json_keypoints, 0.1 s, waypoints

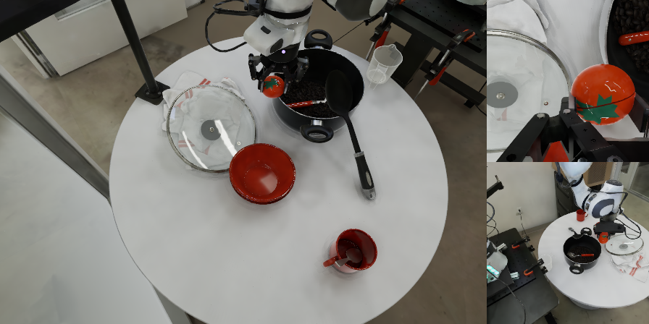R 612 -151 150, 7 -1 -100, -71 70 -5, 53. Camera 1010 170 758, -30 -33 -90, -73 68 -1
{"arm": {"points": [603.8, -150.2, 269.4, 637.9, -176.9, 151.6, 585.7, -125.3, 147.7]}}

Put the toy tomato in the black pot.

{"arm": {"points": [506.5, -148.5, 293.1, 526.4, -161.0, 174.1, 501.8, -137.1, 172.5]}}
